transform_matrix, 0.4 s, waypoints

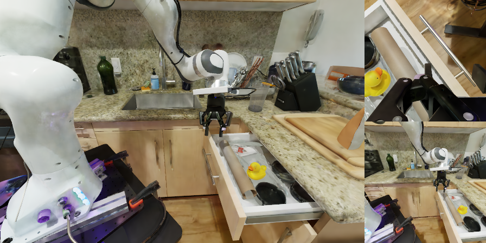R 473 -169 20, -44 -31 -84, -22 95 -23, 59. Camera 26 -439 346, 62 63 -46, 71 -70 0
matrix: -0.871 -0.217 -0.440 0.473 -0.080 0.948 -0.309 -0.169 0.484 -0.234 -0.843 0.020; gripper: 0.059

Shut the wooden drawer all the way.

matrix: -0.916 0.304 -0.263 0.405 0.365 0.903 -0.226 -0.151 0.169 -0.302 -0.938 0.009; gripper: 0.060
